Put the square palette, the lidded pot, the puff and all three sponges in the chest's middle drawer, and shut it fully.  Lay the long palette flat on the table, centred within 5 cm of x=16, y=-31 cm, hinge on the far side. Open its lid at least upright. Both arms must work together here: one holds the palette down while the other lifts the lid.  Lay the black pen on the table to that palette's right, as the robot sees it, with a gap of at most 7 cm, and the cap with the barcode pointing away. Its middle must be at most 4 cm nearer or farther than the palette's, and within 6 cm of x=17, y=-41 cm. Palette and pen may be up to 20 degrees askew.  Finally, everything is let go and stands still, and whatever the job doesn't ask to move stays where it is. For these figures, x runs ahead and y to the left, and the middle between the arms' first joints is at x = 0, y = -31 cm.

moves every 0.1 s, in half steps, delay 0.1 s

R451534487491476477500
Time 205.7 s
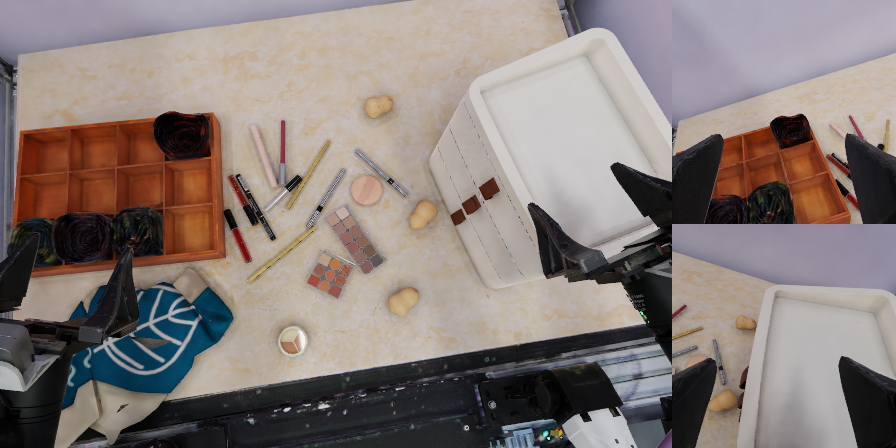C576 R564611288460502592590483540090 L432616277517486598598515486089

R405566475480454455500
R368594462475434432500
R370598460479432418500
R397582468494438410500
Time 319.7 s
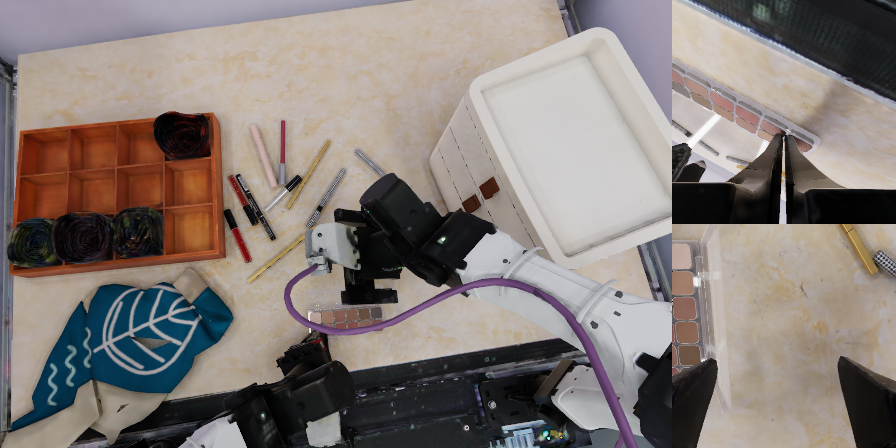C576 R507682277439579495493501600088 L494692251535588531415544472000

R500508502 L484514488495500507500
R500508502 L486514488495500507500
R500508502 L483514490495500507500
R500508502 L483514490495500507500
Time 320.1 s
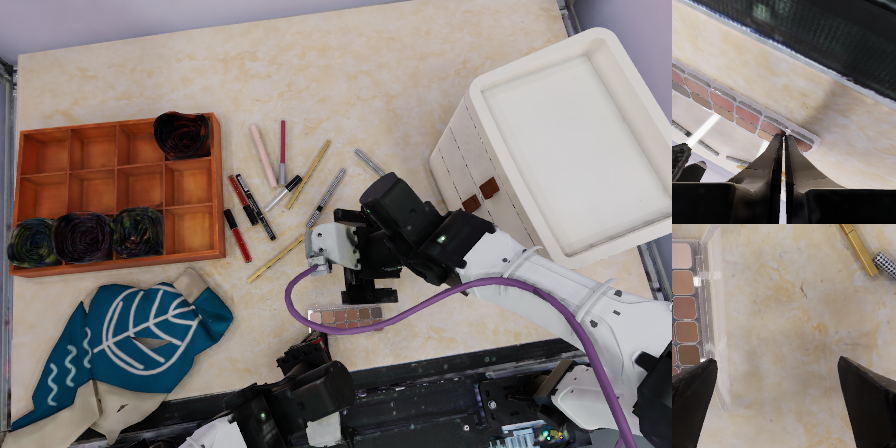C576 R507682277439579495492501600088 L494692251535588531415544472000

R500506500 L484514488495500507500
R500504500 L486514488495500507500
L486514488495500507500
L484514488495500507500
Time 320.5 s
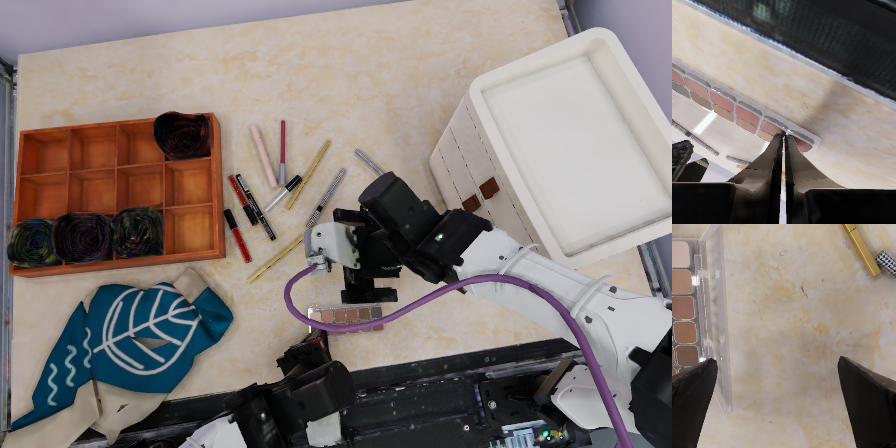C576 R507683277440580494492502600088 L494692251535588531415544472000

L484514488495500507500
L484514488495500507500
R500492488502498502500 L484494484498502500500
R501484476504496503500 L485474480501504492500
R501456476511496510500 L452436469496484483500
R501426476516496516500 L424398465491464477500
R474416496516520518486 L403372472485438466514
R446424513510544517486 L384372476479420463507
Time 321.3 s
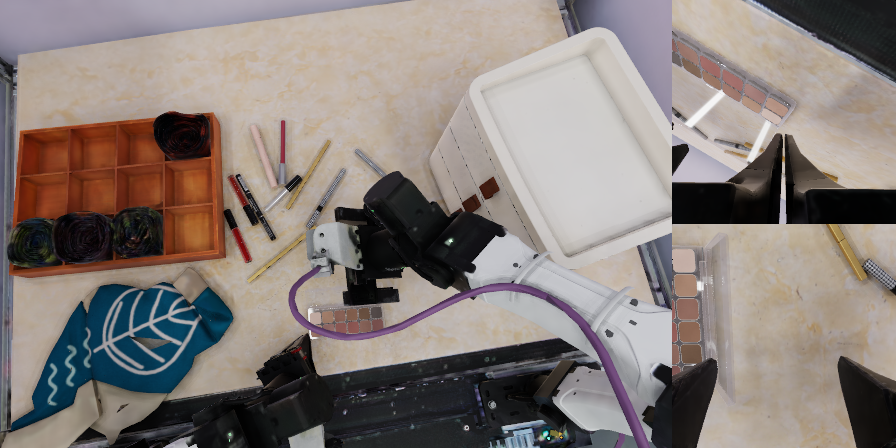C576 R506674278434575500492494600085 L485681247541585533423551462001

R410462536495574509472 L372396488473406460508
R384480563485598506482 L377406499472400456500
R367488587481616505480 L386416508475396450510
R368496593479626505491 L395420512475398446508
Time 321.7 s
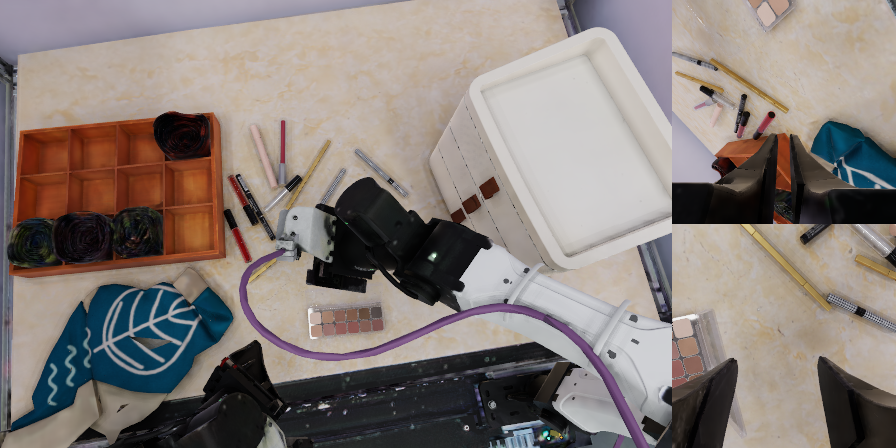C576 R490671284437576518525498597056 L465667246540581542461557428010

R377496588479630503493 L405416513480400441513
R384498583479630503500 L413412514482404437508
R421530560480608495500 L419408515487406436512
R459564537480586487500 L423406514489410436507
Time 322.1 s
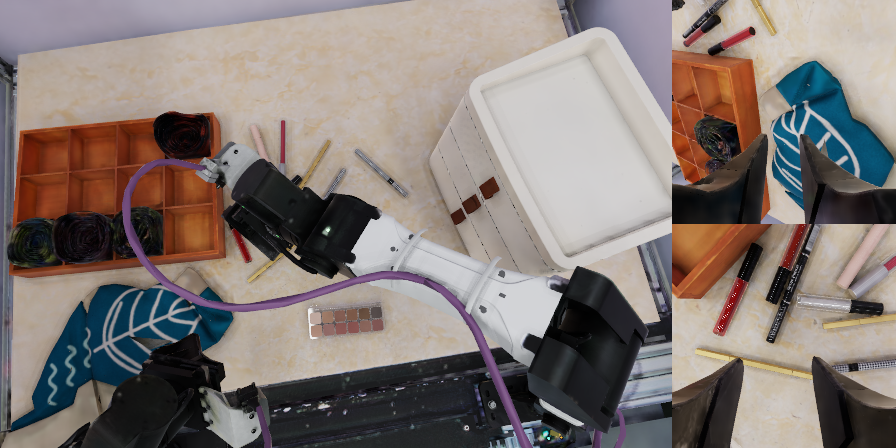C576 R467670299452577542571507570050 L446658248532578554519551416024

R503566508484558484500 L427406514491412434512
R517544496490536486500 L431406517495416435508
R518510488497522492500 L433408519495420437512
R505486493502514498500 L436410521494422439508
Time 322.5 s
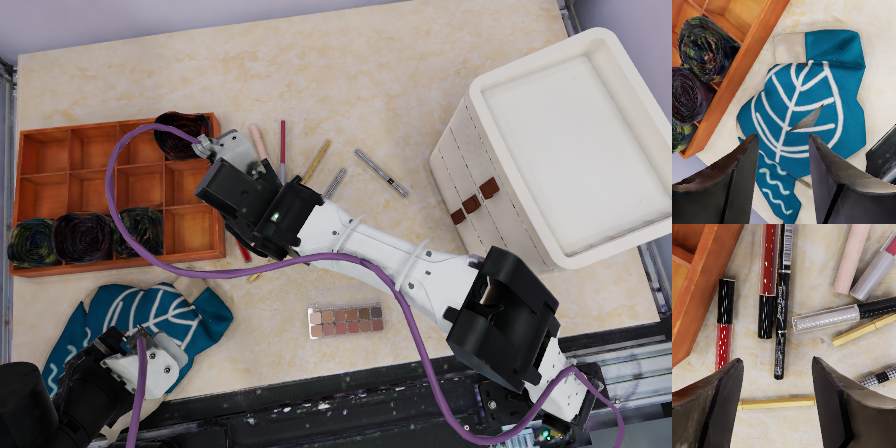C576 R468681301467584543585506553050 L430647249520574564573532439037

R499484494506510501500 L436408523496422439512
R497484495506506501500 L436408525500420441508
R497486494506504501500 L463428519504446458505
R499488496 L492448513510474475500
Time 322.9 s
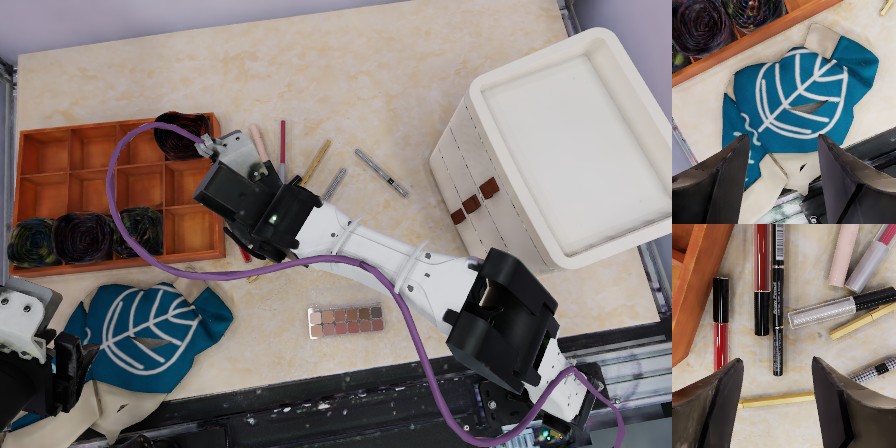C576 R468680300469584545587505550050 L417638252511575565597506478049

R500488500 L515466506512494489500
R504490503 L516468504515500496500
R504490503 L509466507516502502500
R502490502 L507468511516502502500
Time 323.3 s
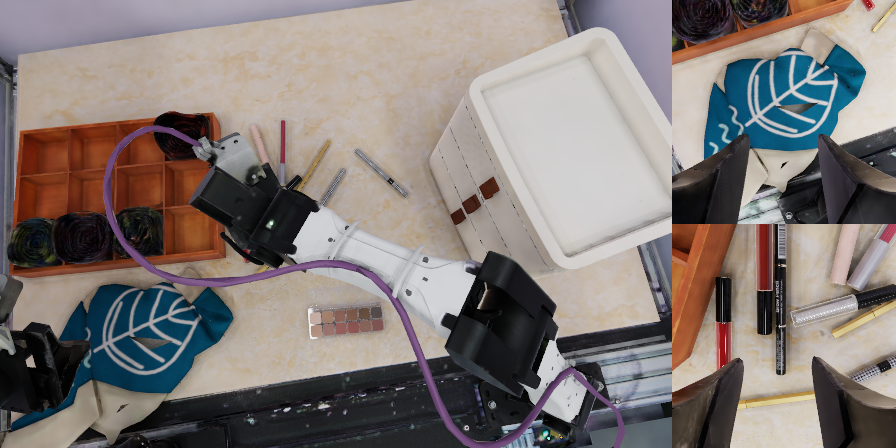C576 R468680300470583547587504549050 L418637251514575565598499481049

R502490500 L505470511514502504500
R502490500 L501478510512502504500
R502494500 L497488510508502503500
L497494508
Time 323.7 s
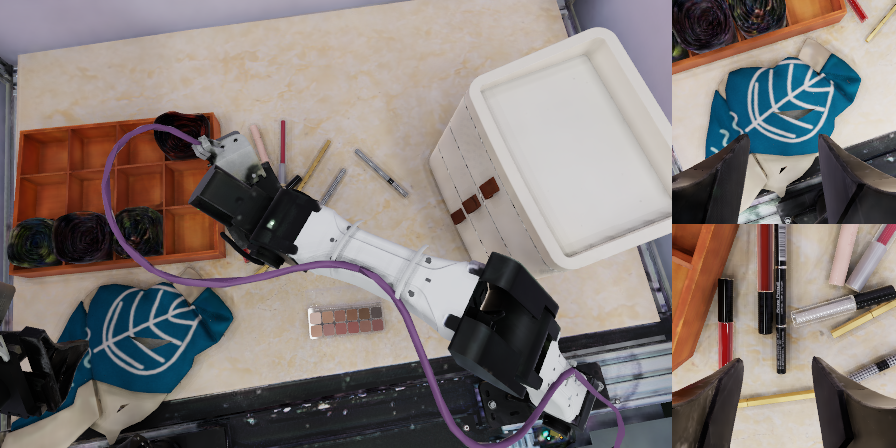C576 R467678300469582547587505549050 L419634252514572568598500480049

R502506500 L495496507
R502510500 L495498505
R500508500 L495498503
R500508500 L496500501
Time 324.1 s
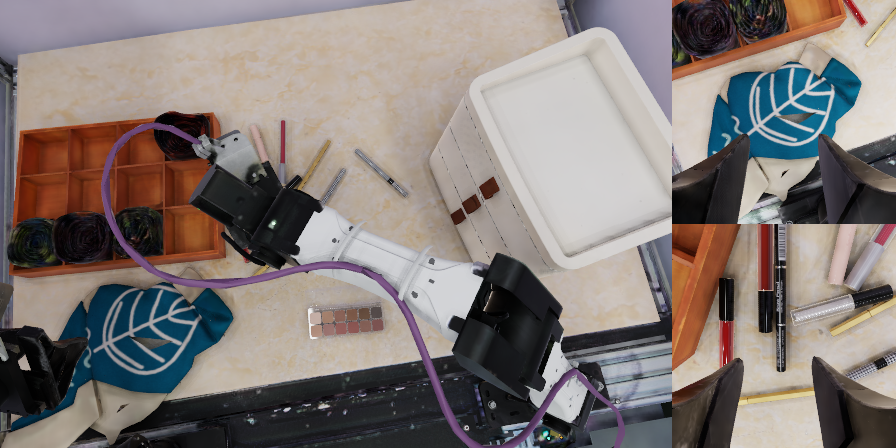C576 R468678300469583547587504549050 L419633253513571570598501480049

R498506500
R498504500
R498504498
R498504498
R499524494497498495480
R501544490493498491480
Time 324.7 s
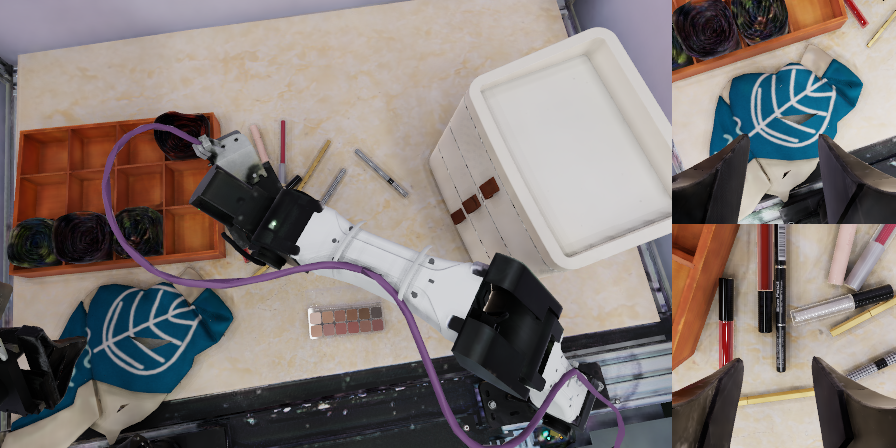C576 R468678300469582547587505549045 L419633253513570570598502480049

R502564486491498489485
R504582482488498484500
R506588483488498484500
R506582483488498484500
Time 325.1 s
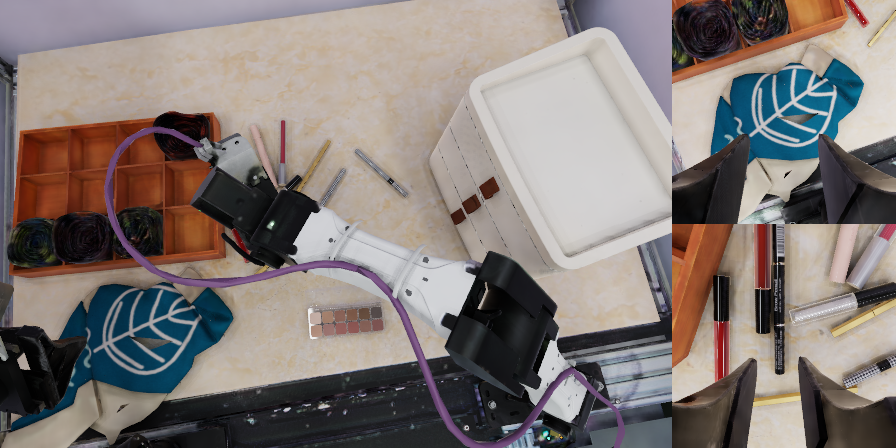C576 R468684299472584546587502549030 L419633253513570570598502479049

R506564485491498489500
R504552486491498491500
R504546486493500491500
R504546486493500491500
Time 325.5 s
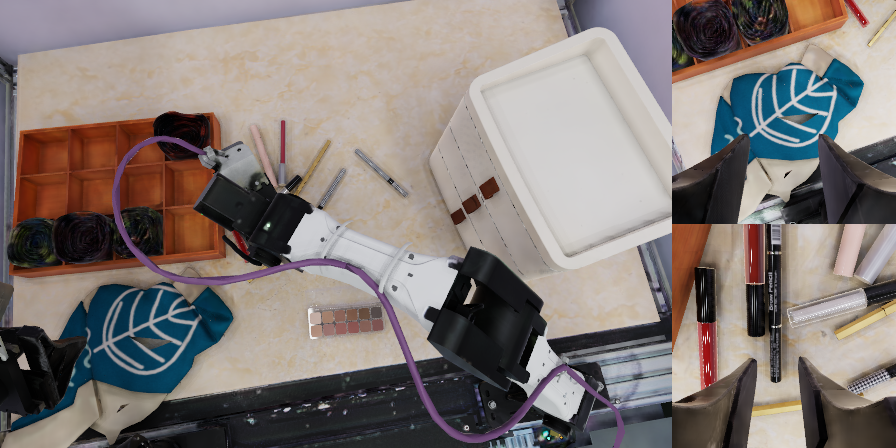C576 R469688299474586544587501549030 L419633253513570570598502479049

R504544486493500491500
R504540488493498493500
R502536488495498493500
R502536488495498493500
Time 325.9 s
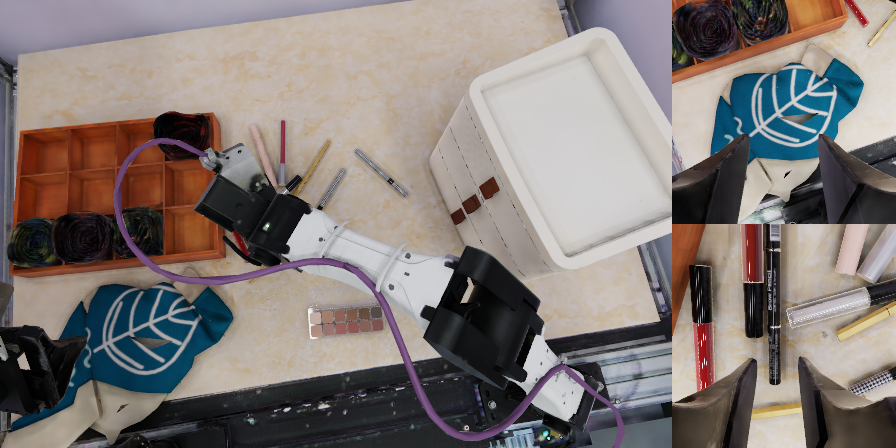C576 R469689299474586544587501549030 L419633253513571570598502479049

R502534488495500493500
R502532488495500493500
R501520490
R499504494
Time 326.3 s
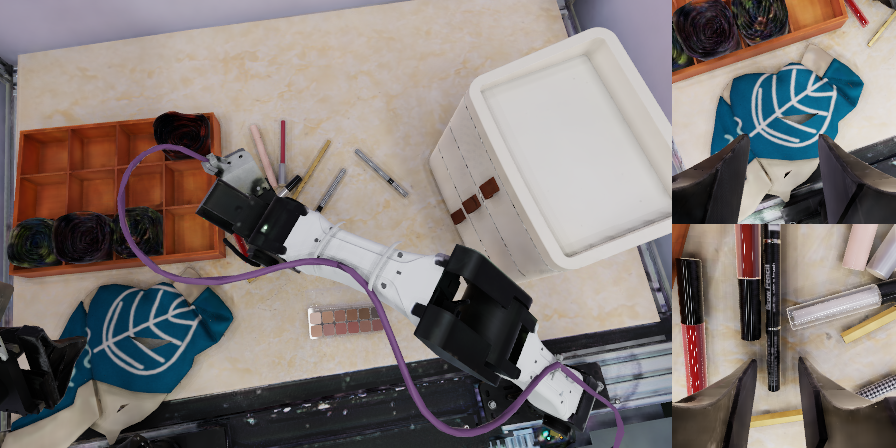C576 R469692298476587543587499550030 L419633253513571570598502479049

R499504496
R499504496
R501504496
R503504496
R505504497
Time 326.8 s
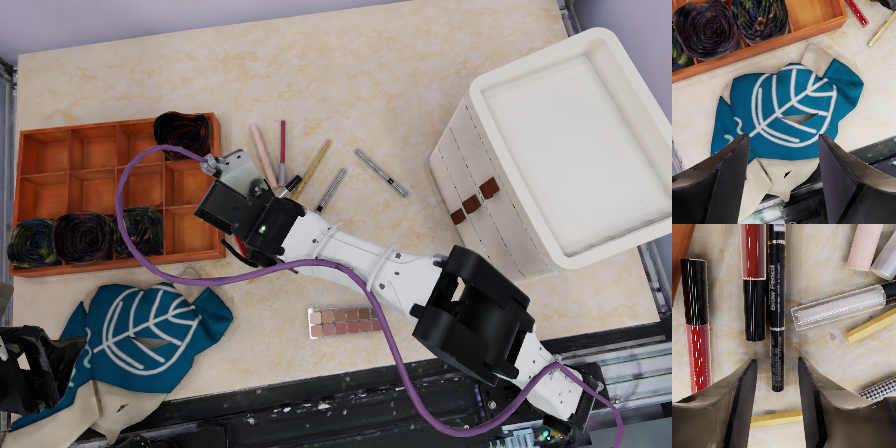C576 R469692298476587542587499549030 L419633253513570570598502479049

R505504497
R505504497
R505504497
R505504497
R505504497498498498470
R505504497498498500470
R506504499498500498481
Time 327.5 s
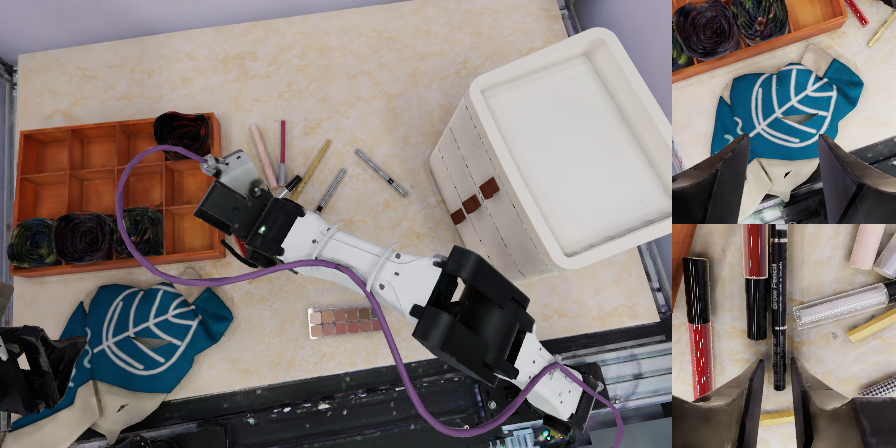C576 R469692297477588542587499549010 L419633253513570570598502479049

R504504501500500500491
R504504501500500500491
R504504501498500500491
R502504500
R502504500
R504504501
R504504501
R504504501
R504504501
R502504498
R502504498
R502504498
R502504498
R502504498
R501504496
R500504498
R500476498501498504491
R502450498505500509491
R500406500510500516491
R498364500513500522491
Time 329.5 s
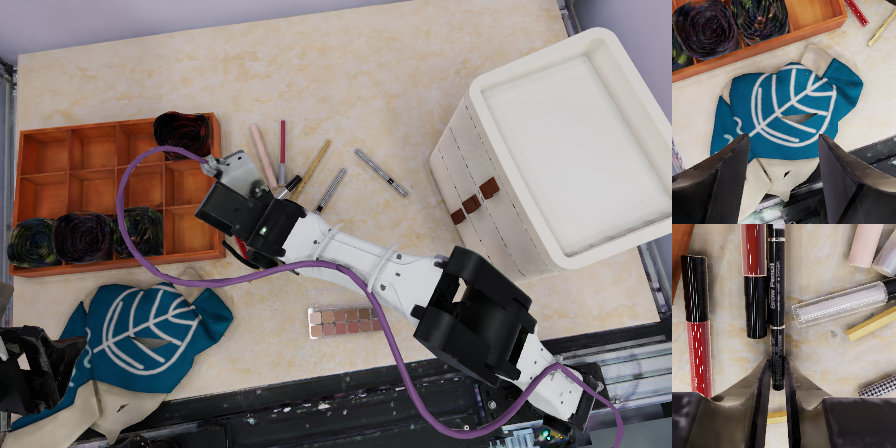C576 R470692296476588541587500550010 L419633253514571570598502479049

R497322506518502531491
R492282513524504542491
R534300489526518546491
R580340461522530547491
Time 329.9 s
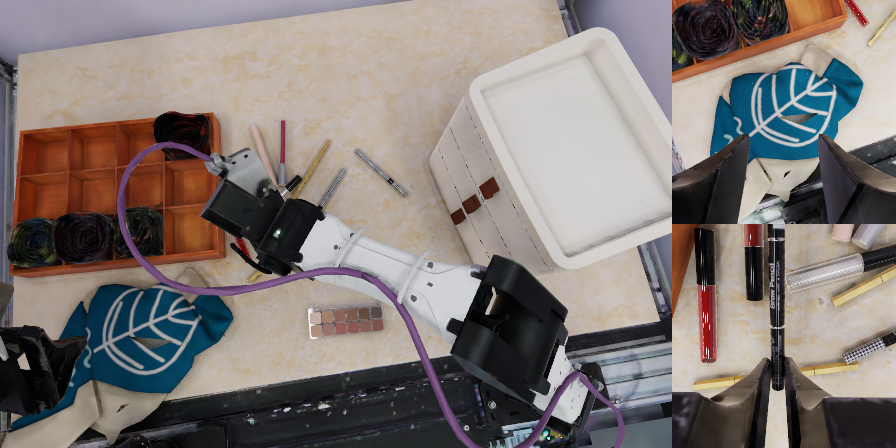C576 R473678294470585543586506550010 L419633253514571570598502479049

R622392434516542543491
R623416430516550545491
R609420438519554549491
R607422442519556551491
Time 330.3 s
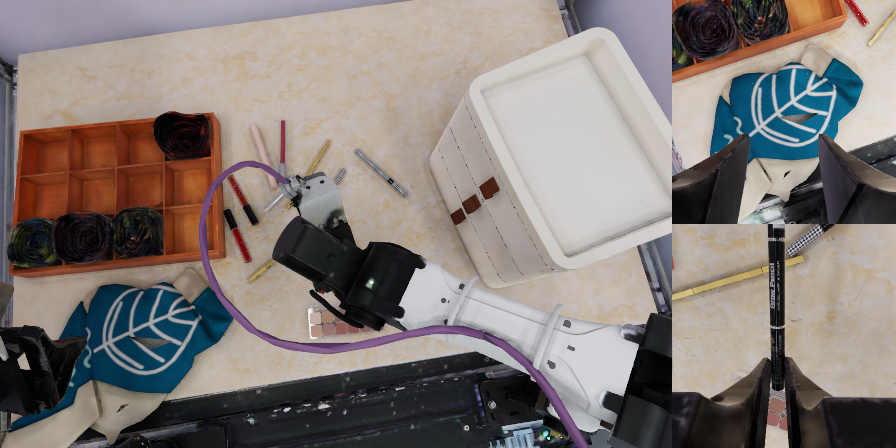C576 R500674276472584545593513535010 L419633253514571570598502479049

R613426445519558549491
R617430446517560549491
R613452445515554538491
R615474445510550528491
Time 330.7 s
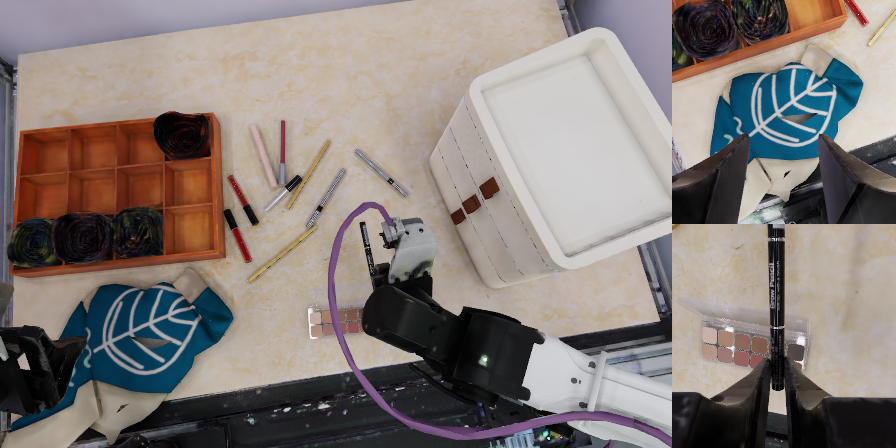C576 R521671261469579553595528515010 L419633253514571570598502479049

R580510463505532505491
R550538477502518486491
R517552494502504472491
R500558498502494468491
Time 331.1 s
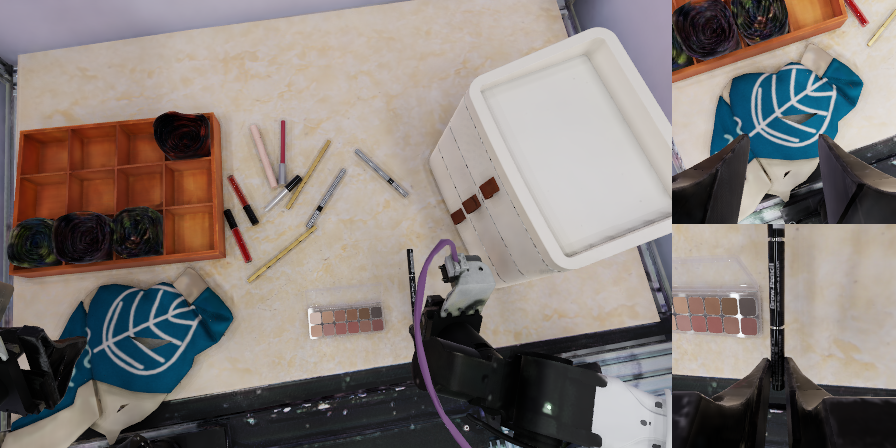C576 R532679252478583552597522506010 L419633253514571570598502479049

R490556501502488470491
R478550501503484476491
R471530506504486486491
R470514510505490493491
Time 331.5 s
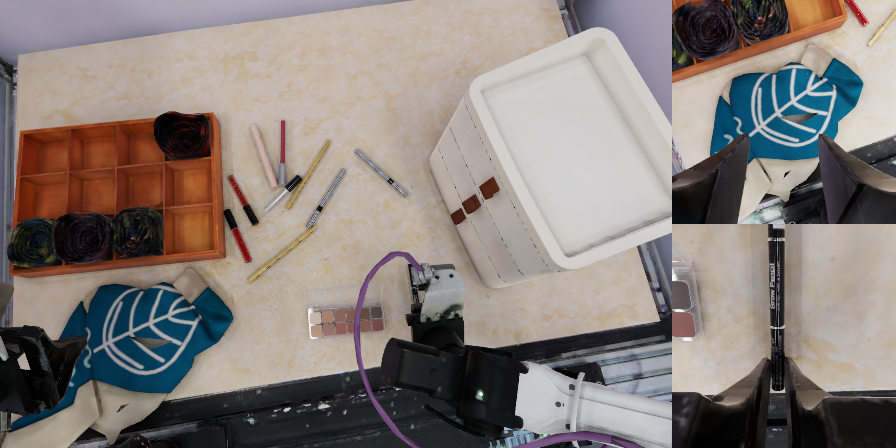C576 R536692249496589545599498511010 L419633253514571570598502479049

R470494516508494503491
R500500500500500500491
R500500500
hold
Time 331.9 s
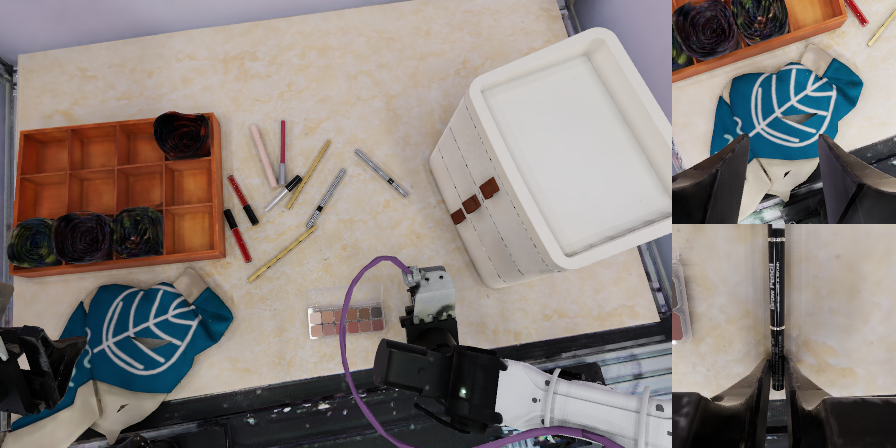C576 R535693249497589545599497512010 L419633253514571570598502479049

hold
R500500500500500500520
R500500500500500500520
R500500500500500502518
R486500500499500506500
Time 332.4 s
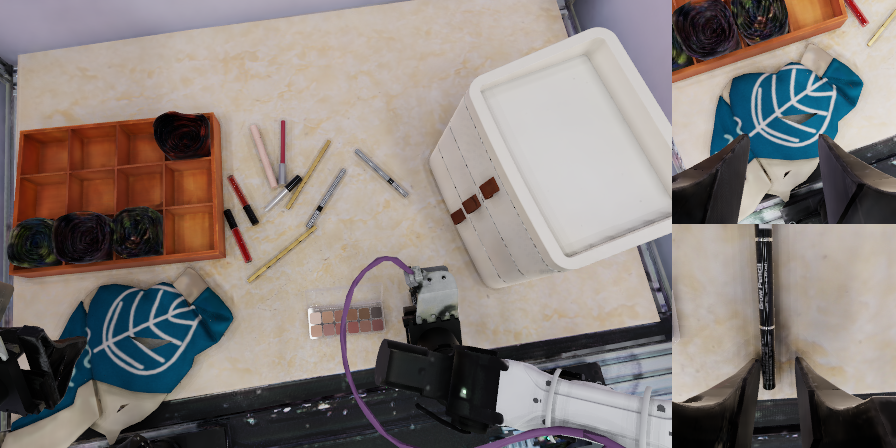C576 R537692250500589546599494512027 L419633253514571570598502479049

R484500500499500508500
R484500500499500508500
R484500500499500508500
R484480500503500523500
R482460500507500537500
R486426502514496542505
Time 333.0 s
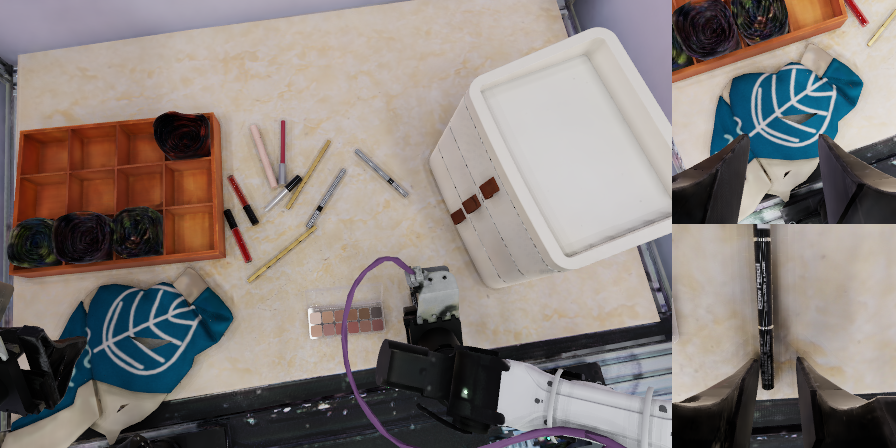C576 R538692249496589546599498513028 L419633253514571570598502479049

R483394508524492544500
R483370518535486525509
R497366520544480506507
R506360529552480489511
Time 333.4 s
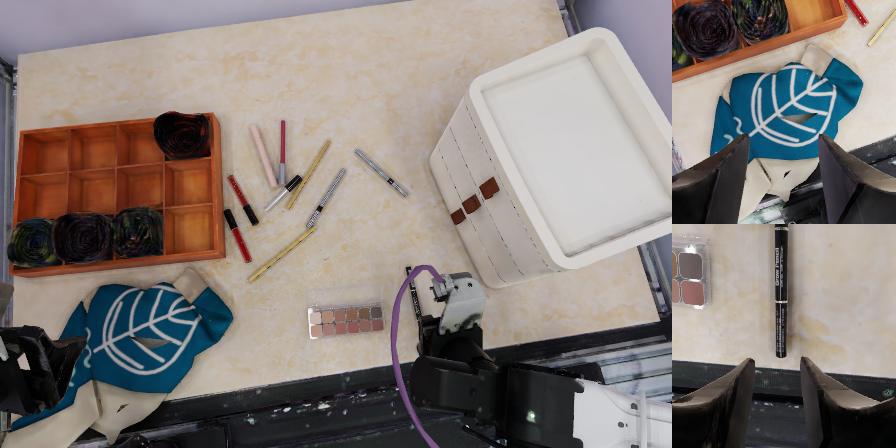C576 R538681246480584550597511520037 L419633253514571570598502479049

R509350536557480486507
R511380538547488492505
R511412538536496499500
R507440533526502504500
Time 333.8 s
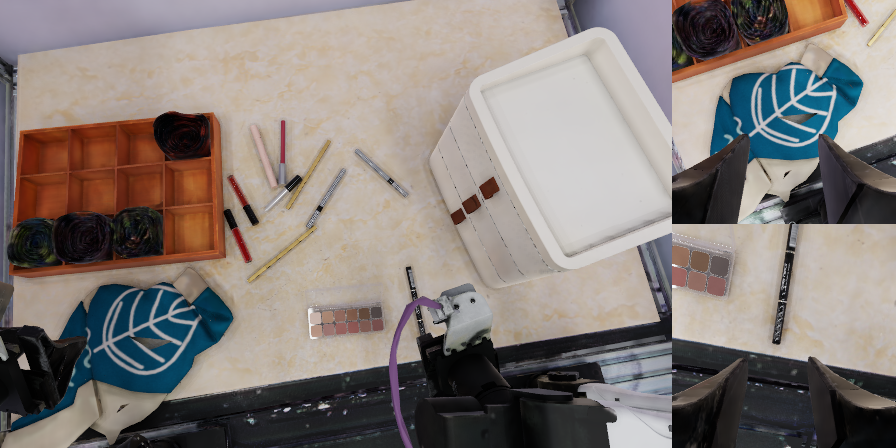C576 R539669247480578560595499532044 L419633253514571570598502479049

R498448530521502507500
R490448527519502511500
R486448526518502513500
R485452522516502514500
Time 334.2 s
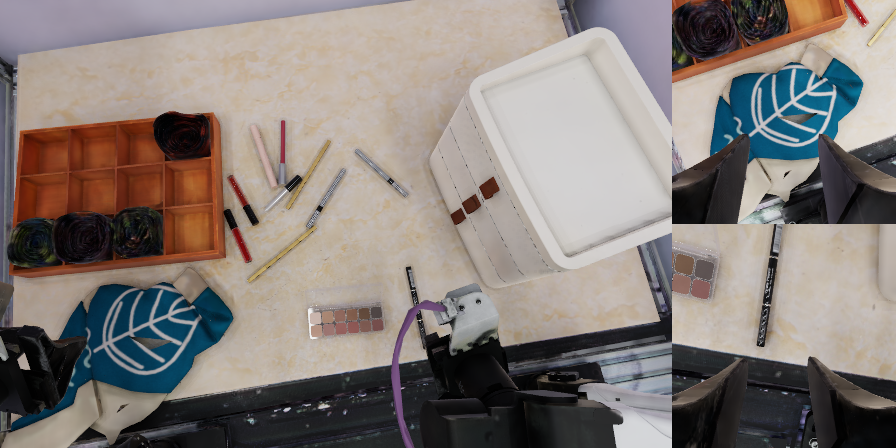C576 R540667248481576562595497532044 L419633253514571570598502479049

R487464518513502510500
R496482514509502505500
R499494508
hold
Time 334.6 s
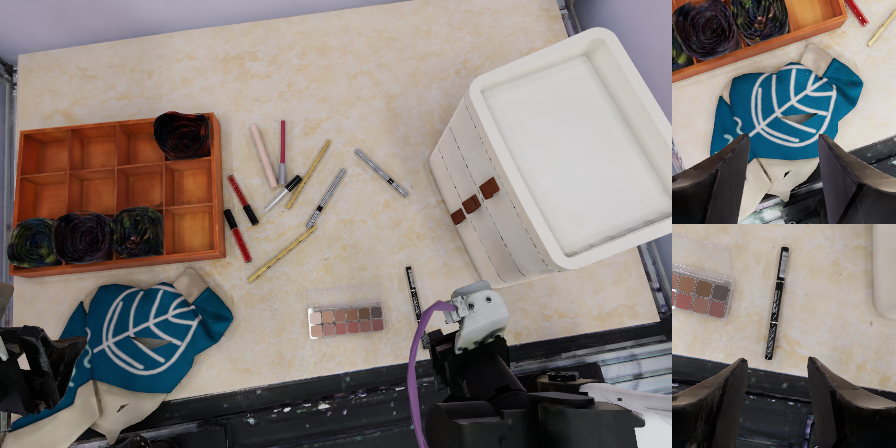C576 R539662251479571567595499531044 L419633253514571570598502479049

hold
R498504498
R498504498
R498504498
R498504498
R498504498
R498504498
R498504498
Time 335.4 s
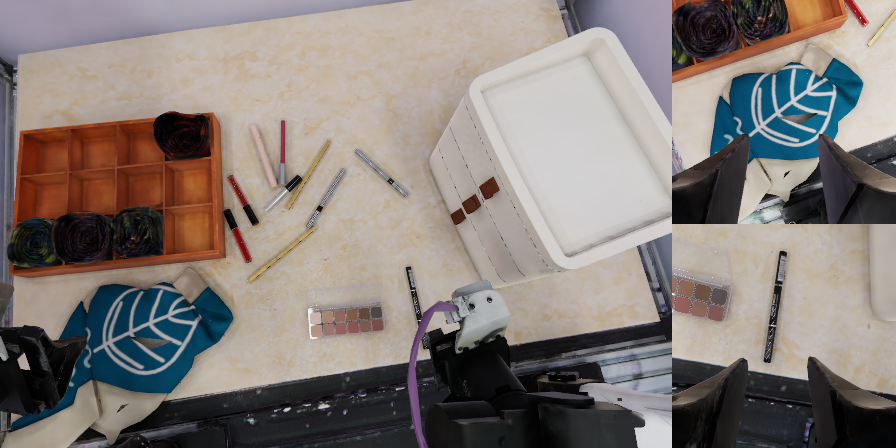C576 R538662251479571568595499531044 L419633253514571570598502479049

R500504498
R500504498
R500504498
R503504496
R502504498
R502504498
R502504498
R502504498
R502504498
R502504498
R502504498
R502504498
hold
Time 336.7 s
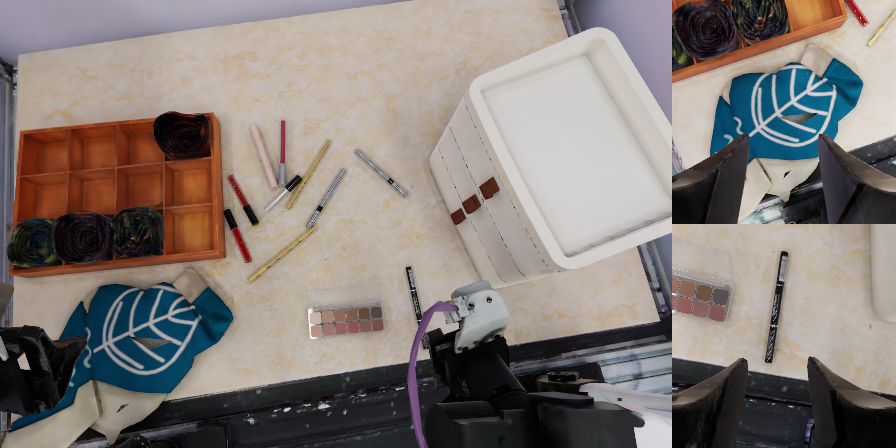C576 R538662251478571567595499531044 L419633253514571570598502479049

hold
hold
hold
hold
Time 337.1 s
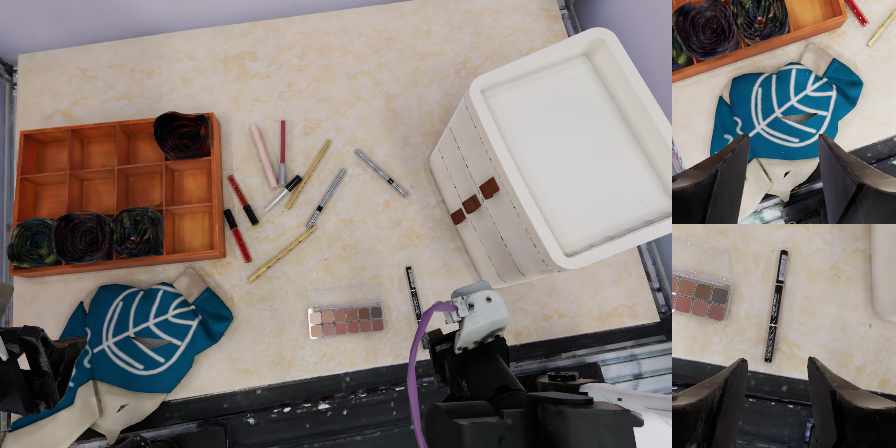C576 R538662251478571567595499531044 L419633253514571570598502479049

done
